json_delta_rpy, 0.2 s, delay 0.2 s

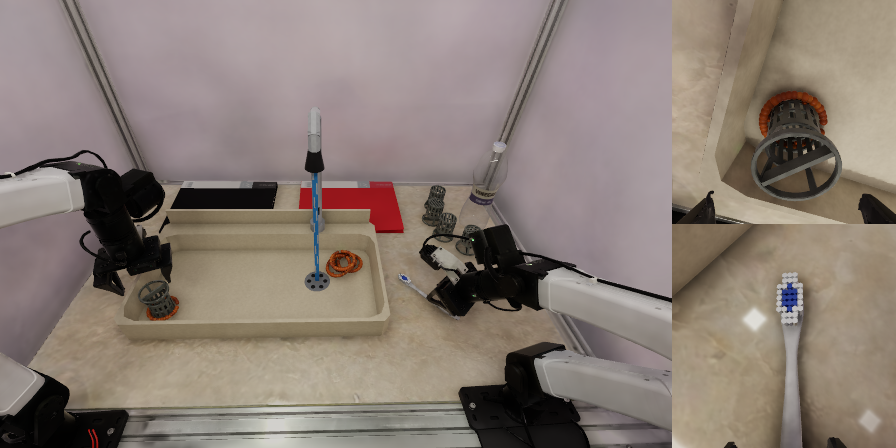R 222 -306 52, 50 35 -79, 65 -76 7, 37. L 234 306 110, -1 1 -100, 34 -94 -1, 77. Camera -199 -35 638, 75 -7 -66, -7 -100 2

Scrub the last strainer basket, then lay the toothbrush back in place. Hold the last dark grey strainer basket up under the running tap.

{"right": {"position": {"x": 0.6, "y": -0.1, "z": -6.5}, "rotation": {"roll": -0.2, "pitch": -0.2, "yaw": 0.2}}, "left": {"position": {"x": 0.6, "y": -0.3, "z": -4.6}}}
